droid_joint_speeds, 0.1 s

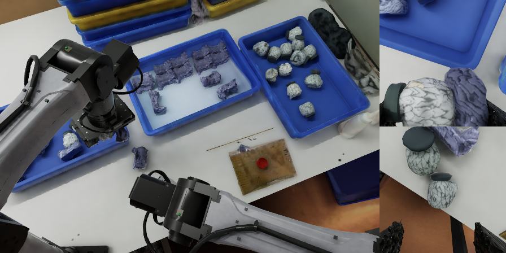R joints 70 103 82 -69 0 13, 111 -1 99, -1 -1 -100, 84 -55 0, 64. L joints -26 107 99 -89 -8 -65, 294 194 157, -6 19 -98, 61 -77 -18, 69. Camera 103 2 702, 35 -1 -94, -2 -100 0

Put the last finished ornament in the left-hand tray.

[0.01, 0.08, -0.33, 0.45, 0.01, -0.03, 0.33, 0.44, 0.14, 0.08, 0.04, -0.02, 0.12, 0.33]
